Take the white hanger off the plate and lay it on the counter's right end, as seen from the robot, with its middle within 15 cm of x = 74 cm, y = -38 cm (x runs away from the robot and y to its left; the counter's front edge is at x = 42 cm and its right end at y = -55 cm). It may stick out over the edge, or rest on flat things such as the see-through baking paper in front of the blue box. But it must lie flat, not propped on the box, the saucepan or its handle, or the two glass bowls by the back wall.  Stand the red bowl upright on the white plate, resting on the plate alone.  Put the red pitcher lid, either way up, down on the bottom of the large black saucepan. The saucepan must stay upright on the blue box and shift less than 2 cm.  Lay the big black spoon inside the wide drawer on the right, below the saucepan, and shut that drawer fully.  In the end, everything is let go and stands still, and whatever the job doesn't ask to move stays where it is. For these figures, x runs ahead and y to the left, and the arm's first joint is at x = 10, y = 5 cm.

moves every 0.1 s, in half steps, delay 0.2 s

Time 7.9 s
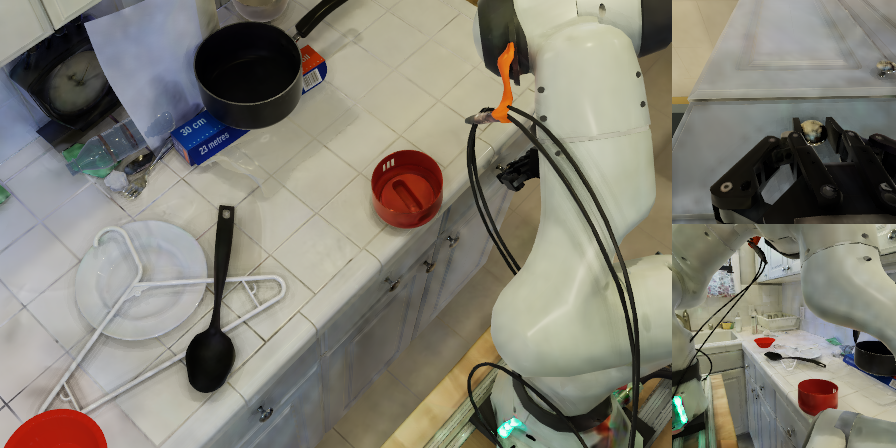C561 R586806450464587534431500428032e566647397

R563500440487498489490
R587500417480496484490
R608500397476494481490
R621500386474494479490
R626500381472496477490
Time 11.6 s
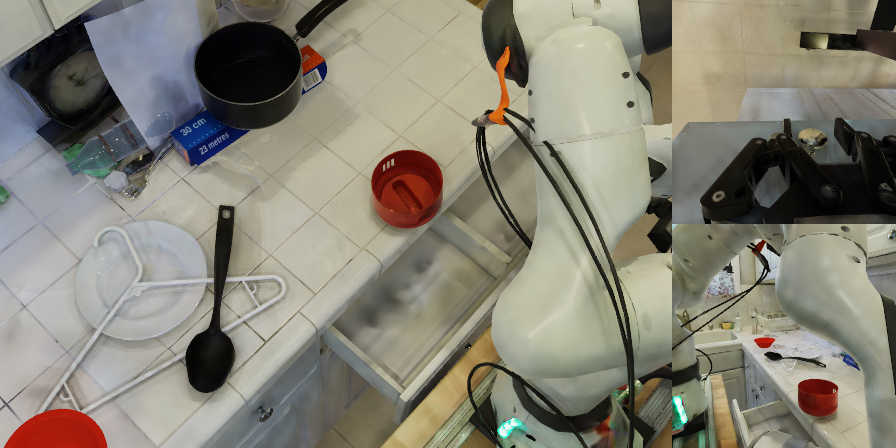C561 R622807416484598507435495424051e568646396

R483368490505498492500
R459336486507500489500
R431320483507500487500
R387330486508502497500
R356346488507506507500
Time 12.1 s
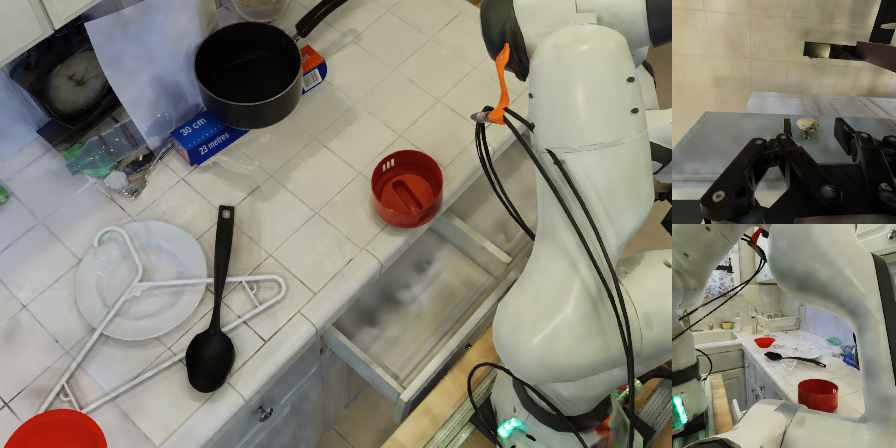C561 R624790416492599507438500422051e565634387

R336366492508510519500
R334378494507512525500e552368321
R340388495507512527500
R346394495509512527500
R348396496509512527500
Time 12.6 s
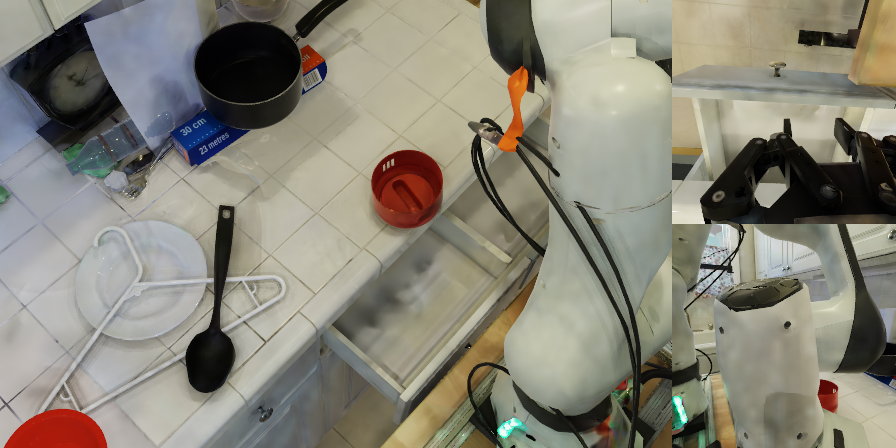C561 R601767417491599508437501423051e563612363

R344400493509510529500
R342408491507500527500
R344412489508490523500
R342414489506484515500
R344418489505482509500
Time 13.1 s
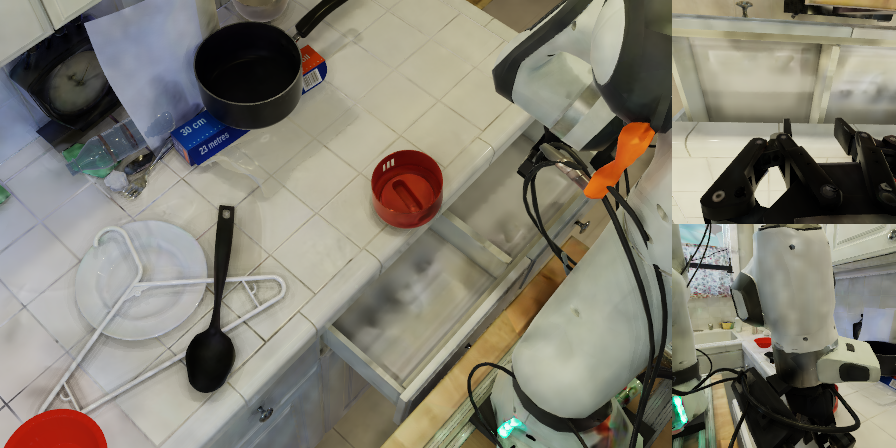C561 R577751420482598512438498422051e578601340

R350424488504484504500
R359434483500488500500
R386450480500492496500
R408464480501496492500
R438488481499500492500
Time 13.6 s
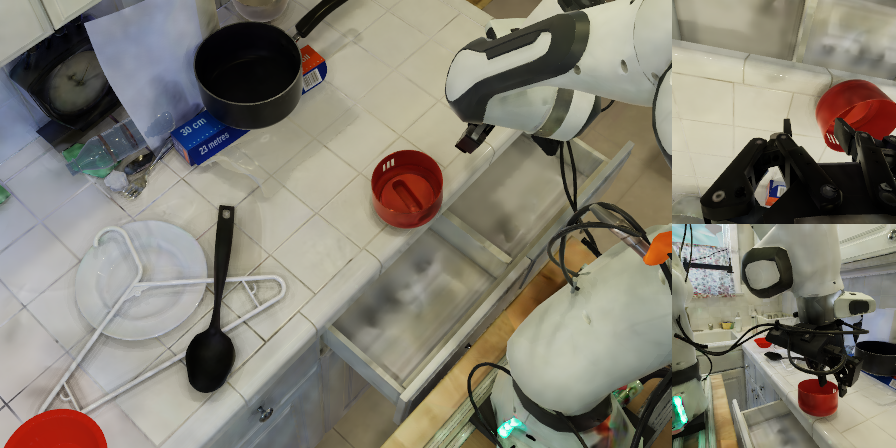C561 R549736423480596517448504415051e583600327

R458504483499504492500
R477524487499504494500
R487540491499504494500
R495548489496504496500
R497550490494504497500
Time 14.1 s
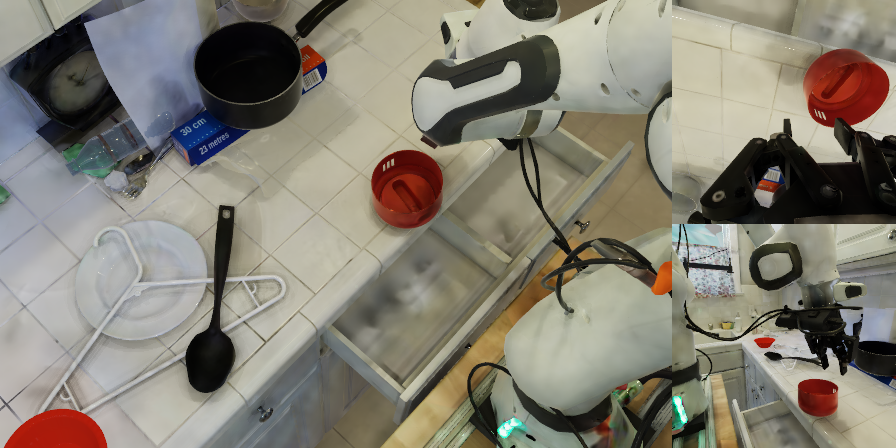C561 R540733423483596521450510414051e580599325

R495540487492504497500
R493530487492504499500
R493520487492504501500
R493514489494504501500
R493514489494504501500
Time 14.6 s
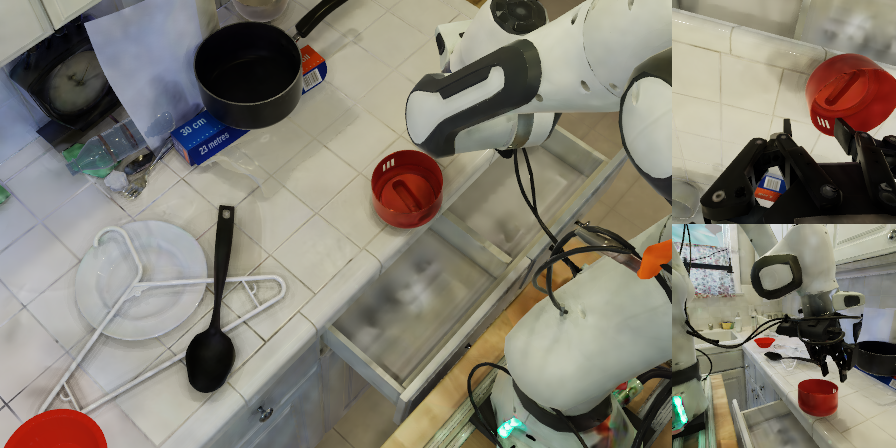C561 R540738423486597521450511414051e577599329

R493514489494504501500
R493512489494504501500
R497510492494504501500
R500506496
hold
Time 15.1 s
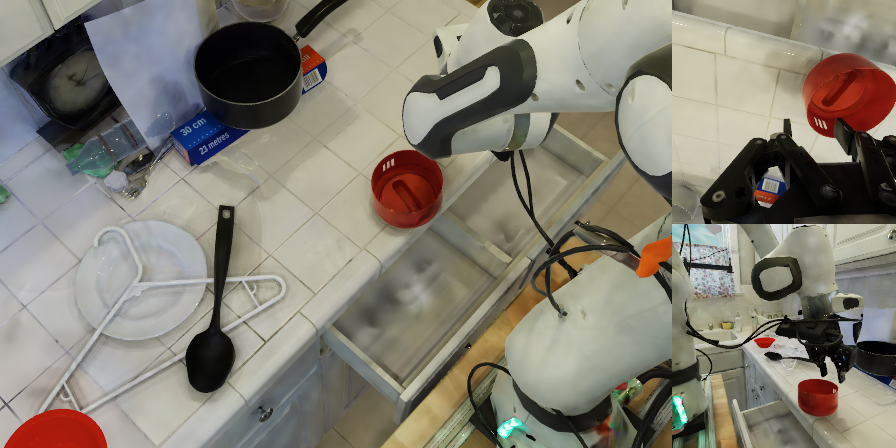C561 R539739422485597520449510415051e576599330

hold
hold
hold
hold
hold
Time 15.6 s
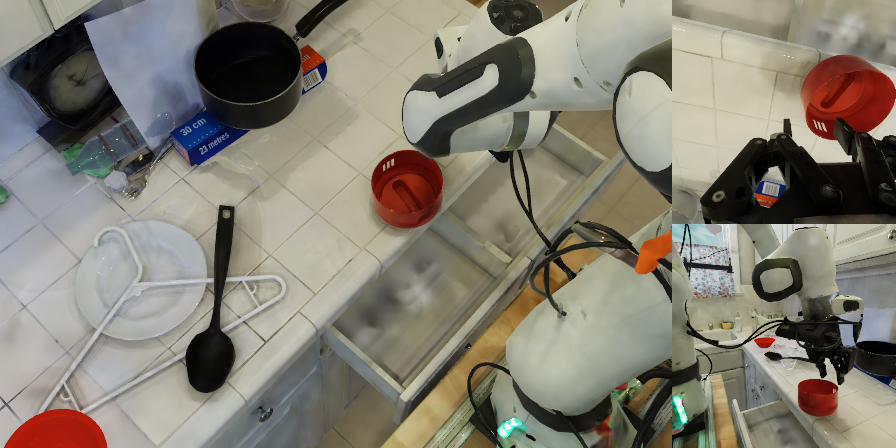C561 R540740422485597519448508415051e576599331

hold
hold
R498516500500500500485
R496532504498500502485
R495552508498498502489
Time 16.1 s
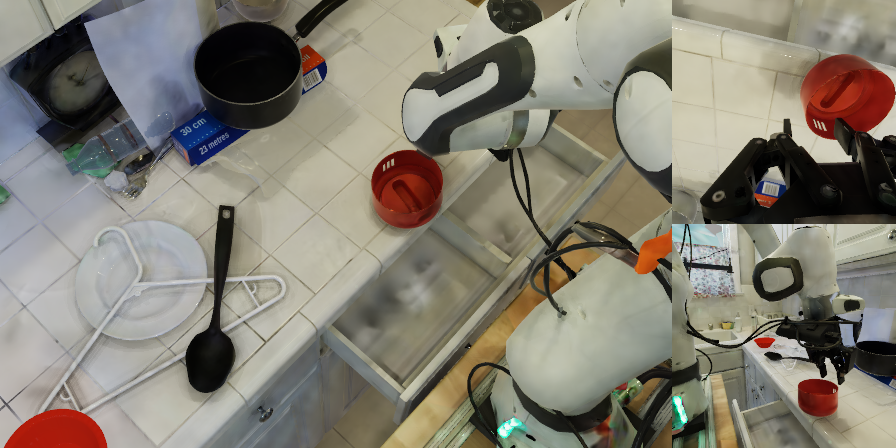C561 R539740422485597518447508415048e575600332

R498568516498496500500
R504570521
R507566525503494494500
R509556525505494492500
R509546525505494492500
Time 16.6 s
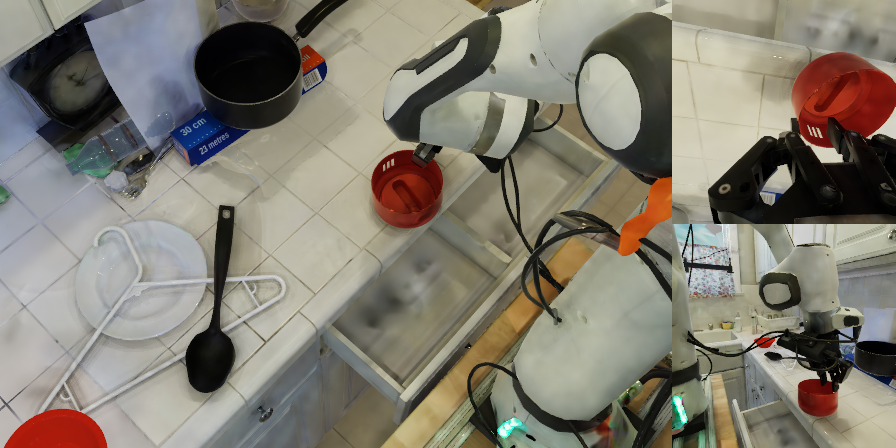C561 R537749421481597514446501416036e569601339

R510534523505494492500
R510528519507494495500
R509518513507494495500
R509512511505496494500
R511506509505496494500
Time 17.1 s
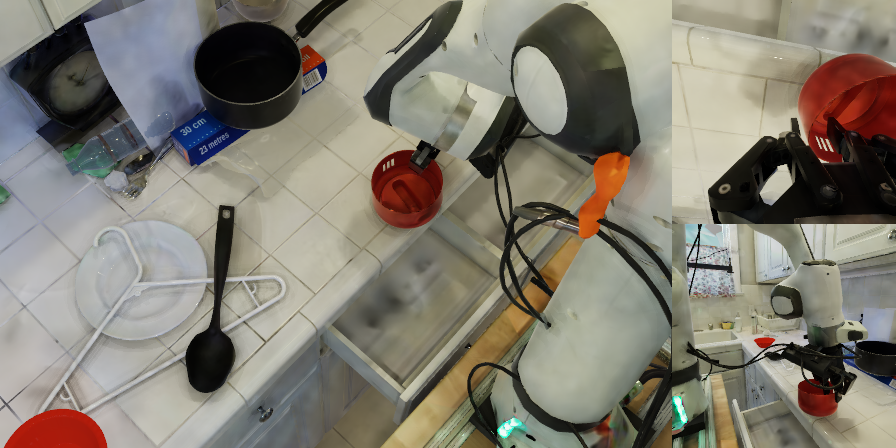C561 R536755423481597514446502416036e560604346

R511502507505496494500
R511502507505496494500
R512502505505496494500
R512502505504496496500
R510504501
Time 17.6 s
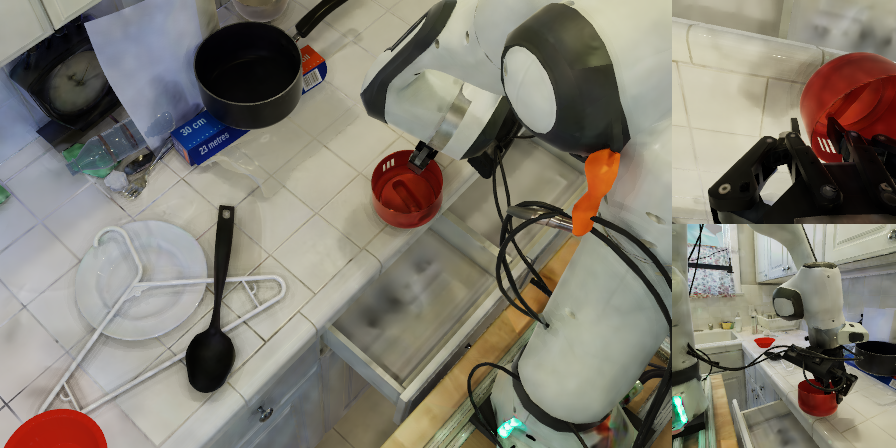C561 R536755424482597515446503416036e559604347

R510502501
R506502499
hold
hold
R498498498500500500464
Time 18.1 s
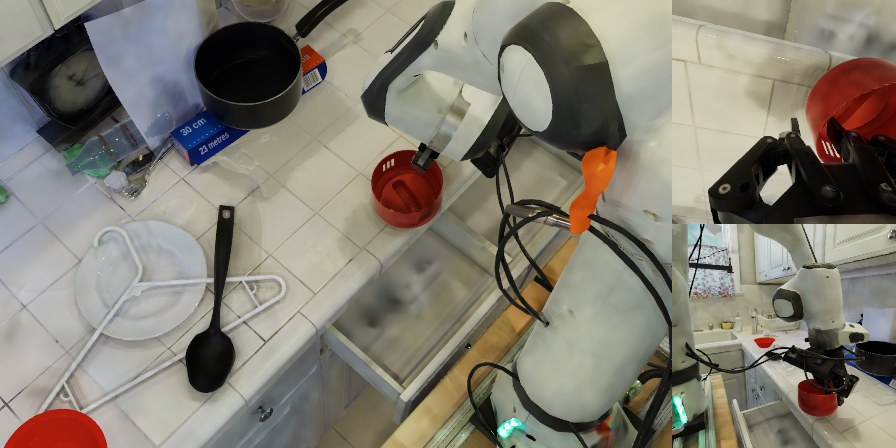C561 R538756424483597515448505415036e558604348

R500498498500500500464
R500498498500500500468
R500498498500500500477
R500496498500500500486
R500496498500500500494
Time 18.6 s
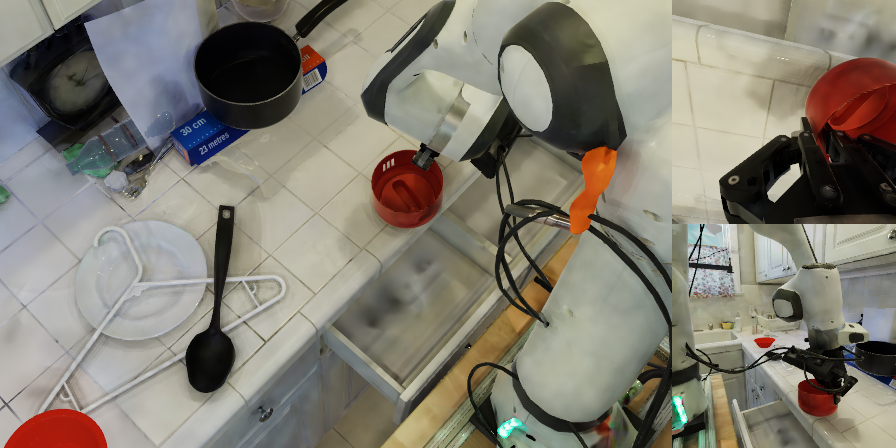C561 R538756424483597516448505415006e558604348

R500478498500500500494
R500458498500500500494
R498434498
R493414493500504504494
R479398490499506508494
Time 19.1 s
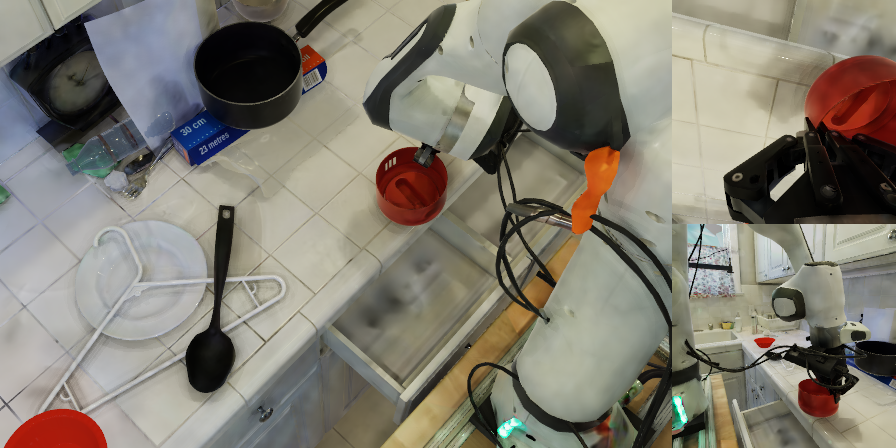C561 R539753426486598516450507414006e562603345

R469390491497506510494
R468398495495506508494
R470408499495504506494
R480438498496504504494
R490464499496504502494
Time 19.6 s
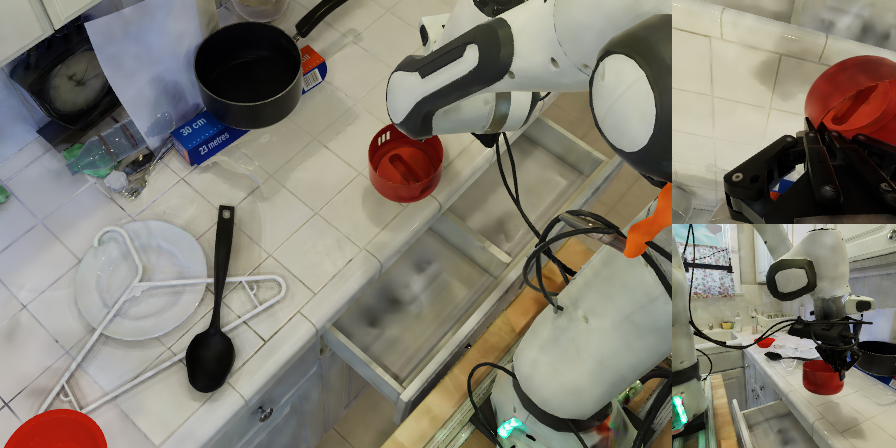C561 R533736427483597517449507414006e574600335

R498484498496504500494
R502494496494504497494
R504498496494504497494
R504498496494504497494
R502496500
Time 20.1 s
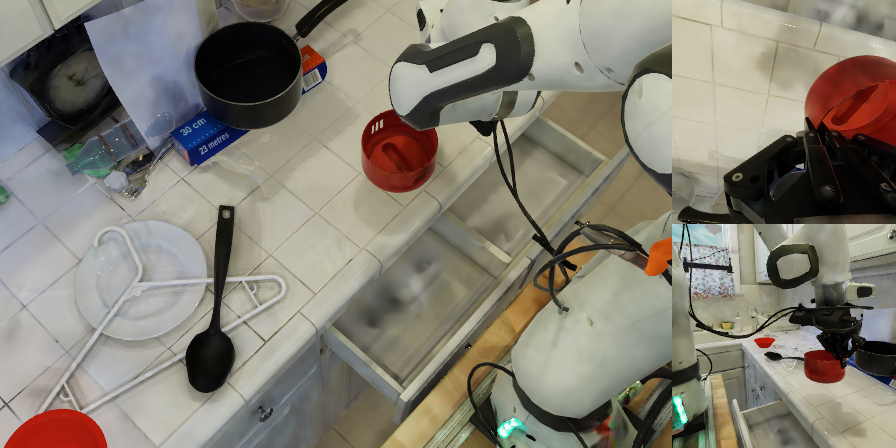C561 R532733427482597517449506414006e577599331

R500494502
R500496502
hold
hold
hold
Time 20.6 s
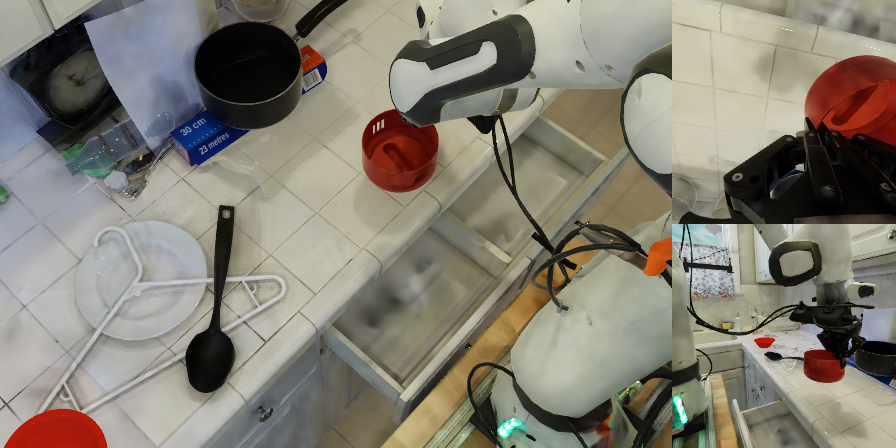C561 R532732427483597516448505415006e577599331

hold
R485490510502504502494
R469480523504510504494
R439460548507520511494
R414446567509528513494
R392434587510534517494
R379432598512538519494
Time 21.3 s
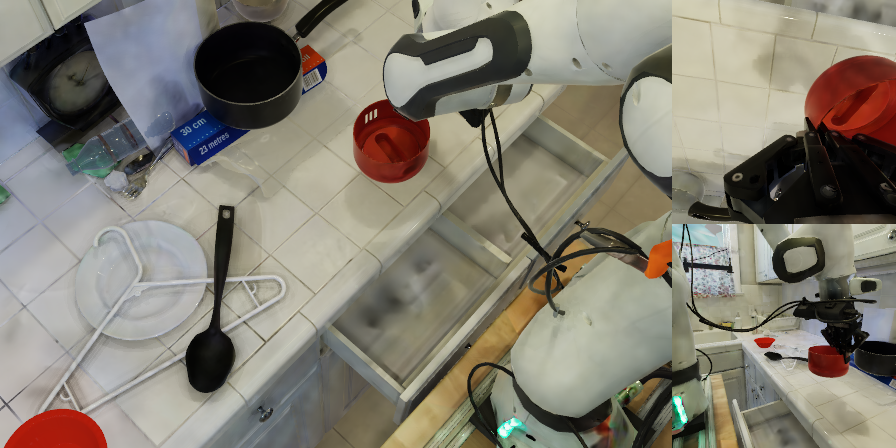C561 R526726431482596520441505419006e576599331

R370436607512540521494
R365442610512542521494
R359464610514536522494
R356484607514530520494
R355516599516520518494
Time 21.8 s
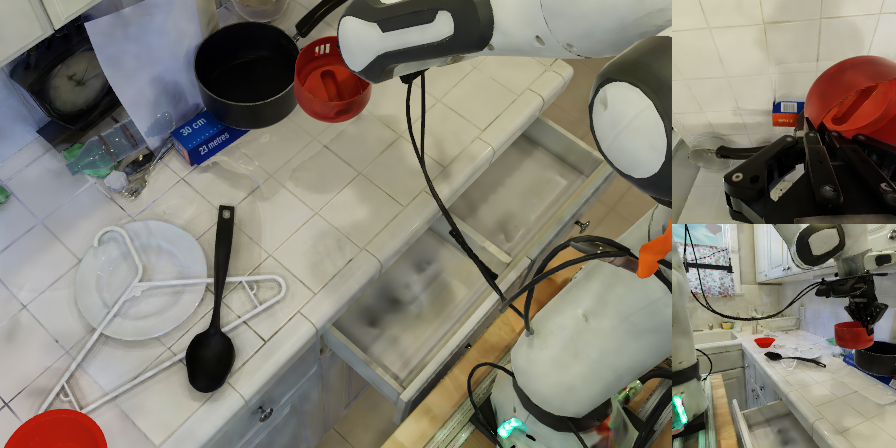C561 R505710448476591532423502436006e569600336

R353538593518512516494
R369562580515506512494
R384576572511504509494
R413596559504504502494
R436608551498504498494
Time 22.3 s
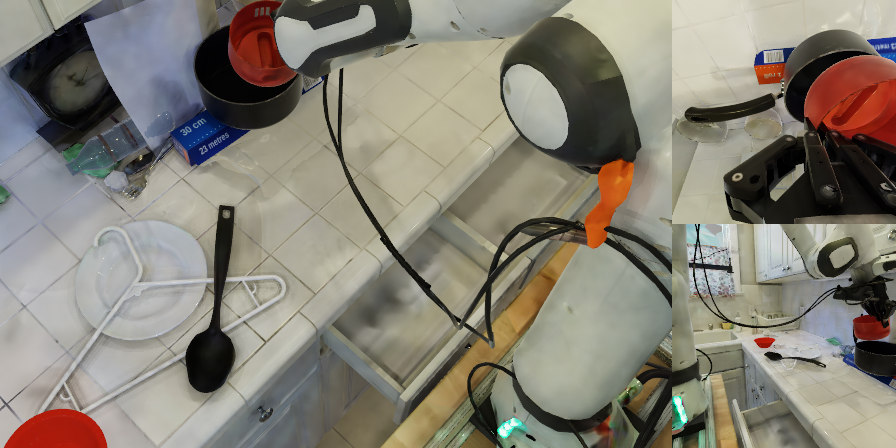C561 R482713460470586542418500442006e555606348

R457614542495502493494
R468616535493502493494
R475608527491502491494
R480600522491502491494
R482580518495502493494e461548542
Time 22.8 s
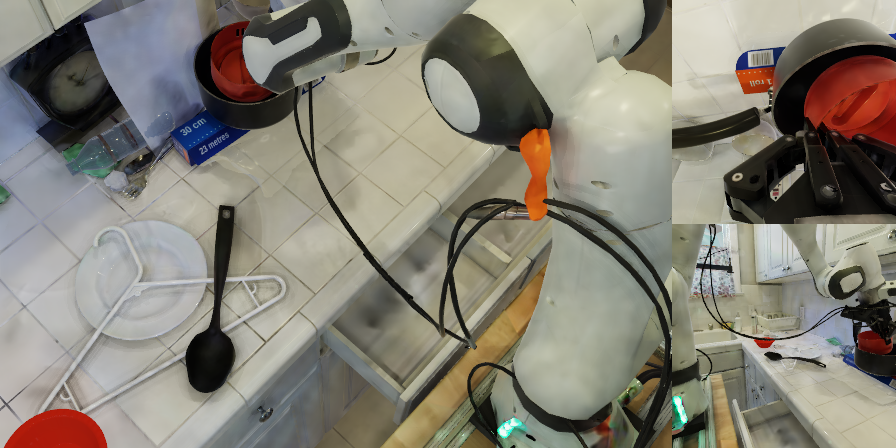C561 R475731465475589538418501443006e543614358

R484564514e470538535
R487542511
R491526511
R493516511
R493512511
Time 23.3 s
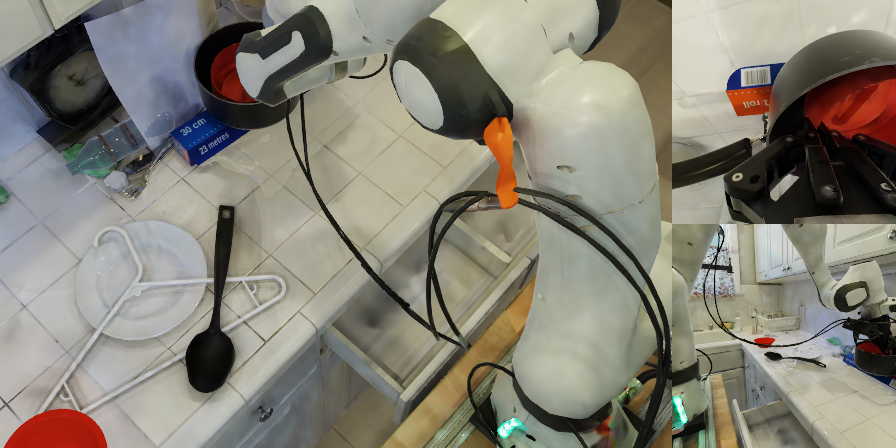C561 R474741466478591535417501444006e538620363

R495514510
R495514508
R497512506
R498508504
R500506500
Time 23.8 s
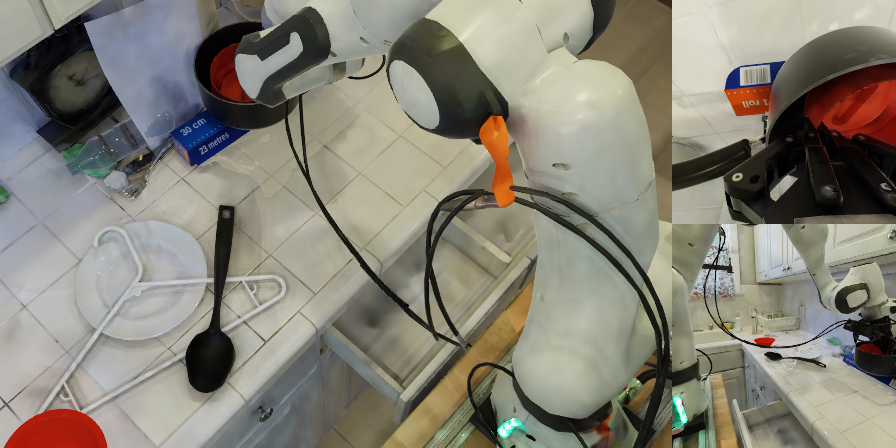C561 R473742467478591536417501444006e537621364

R500506500
R502506498
R502506498
R502506498
R502506498
R502506498
R502506498
R502506498
R500506498
R500506498498498500514
R500504498498498500512
R500504498498498500512
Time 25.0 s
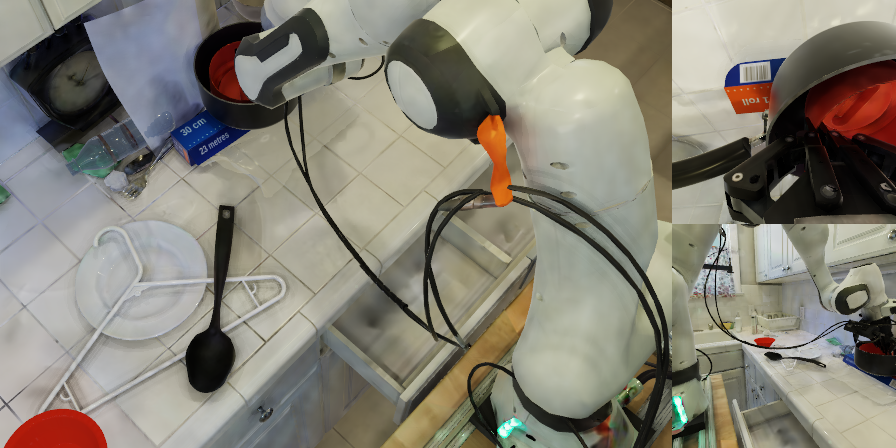C561 R473742468477590536417502444007e537621365

R500494500
R502462500
R506438497
R514414479500492498500
R525394458499486494500
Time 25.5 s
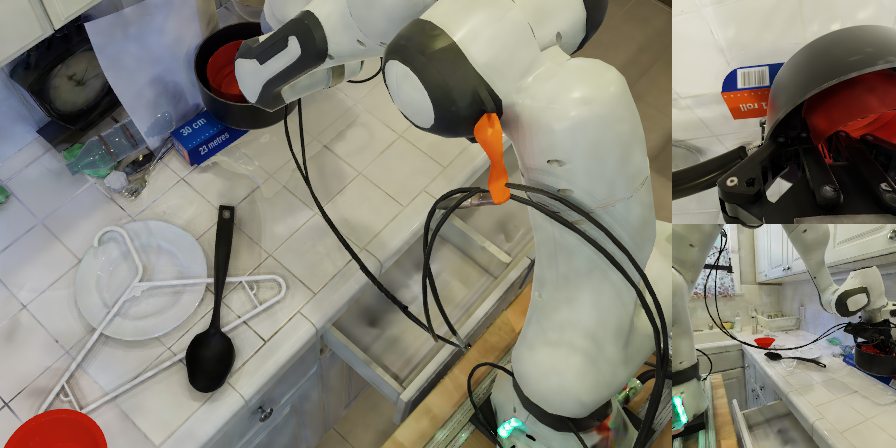C561 R472743468477590536417501444019e538621364

R543390418495466487500
R561394382492448481500
R568406352492430479500
R570416337494420477500
R560436337496414477500
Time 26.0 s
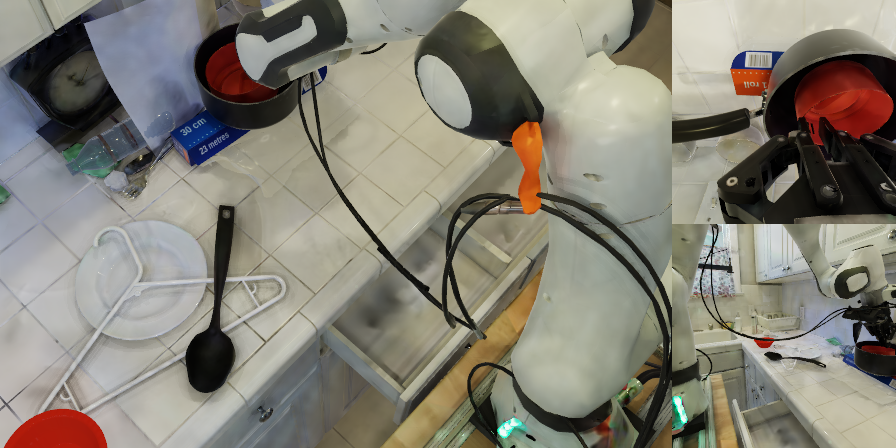C561 R475728460476592530432506427019e545613357

R549452344498410480500
R533476359502410484500
R522494374503410486500
R512508387505410488500
R507514394505410488500
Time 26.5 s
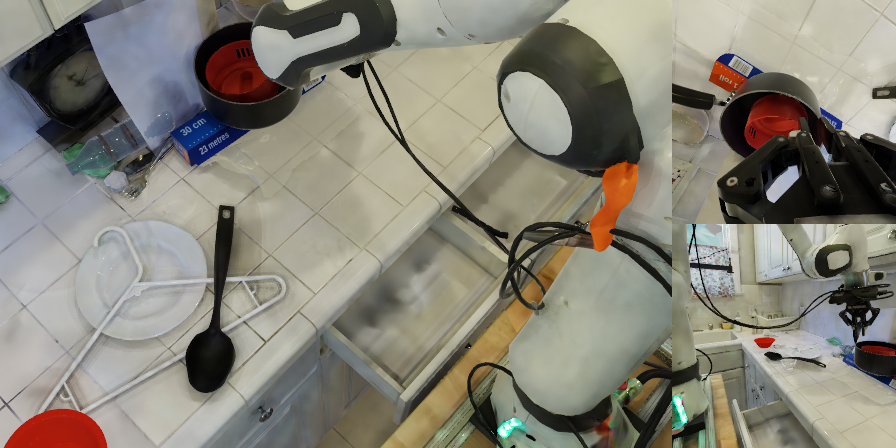C561 R480720437476595518483514402019e556604344

R503514398505410490500
R499514399505410490500
R497512399505410490500
R495510399507410491500
R489514398505408492500
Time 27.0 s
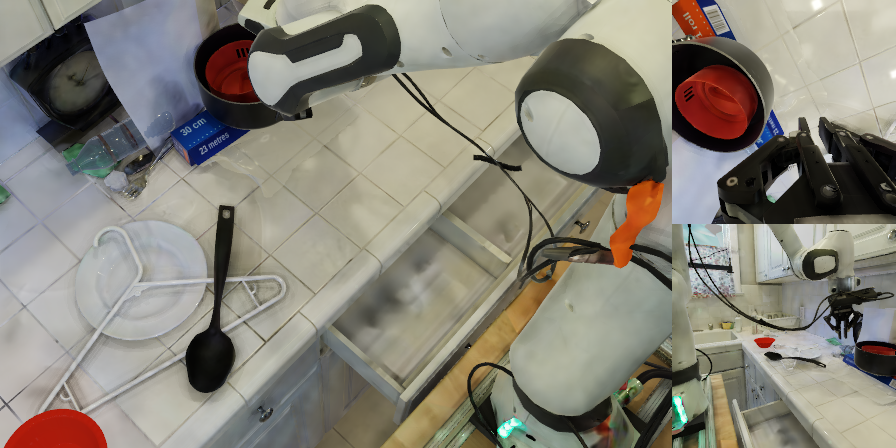C561 R478726423477597509542518411019e558602340

R483520398505408492500
R471532398505410494500
R456542401502410496500
R444556407500414498500
R431566416498418500500
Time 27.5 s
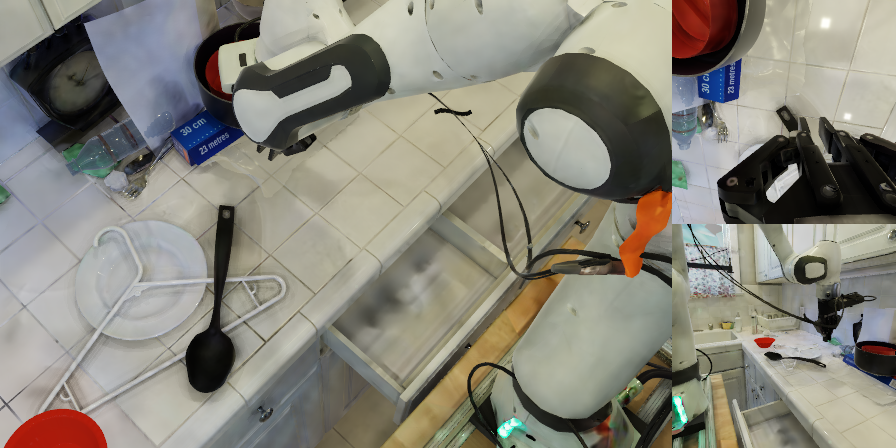C561 R472731407480598502585518451019e555603340

R429574434498432500500
R427578450498444502500
R441578469498464502500
R454574481498478504500
R469560491498488504500
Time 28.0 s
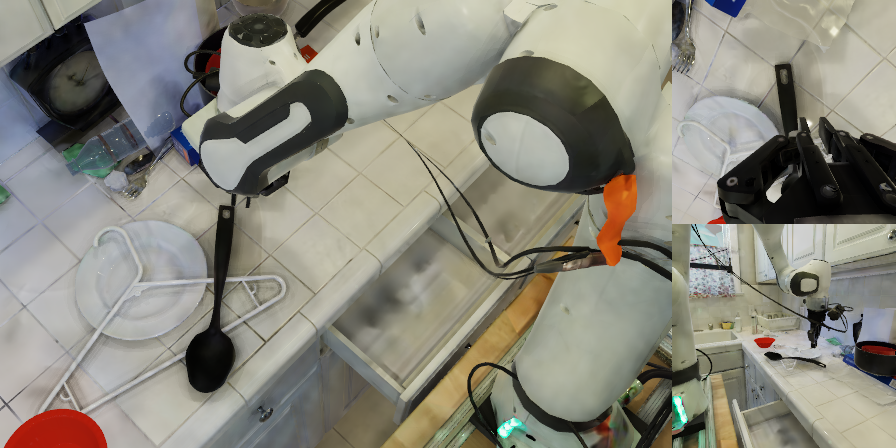C561 R462745394483598493598516492019e547607344

R479546494498494504500
R485524494
R488506495
R490496495
R492492495
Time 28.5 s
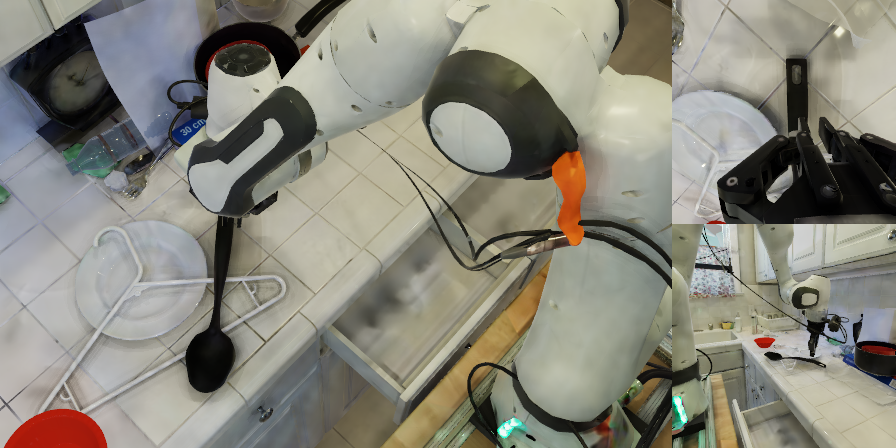C561 R458755393484598492599516497019e540612350

R495492493
R497492494
R499494494
R498494496
R500494496
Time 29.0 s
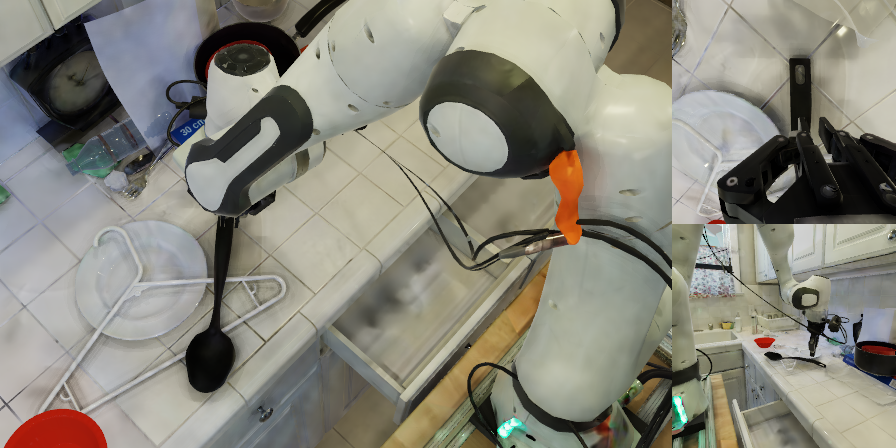C561 R457754393482598491598517497019e539612350

R502494498
R504494500
R506496501
R506496501
R508498501
